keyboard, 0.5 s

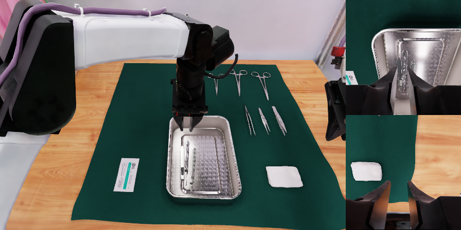R 346 375 316, -1 93 36, 100 1 0, 28. L 29 425 391, -1 97 26, 100 2 -4, 18. Camera 494, -1 70 71, 100 1 0

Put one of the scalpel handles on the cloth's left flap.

L> f14
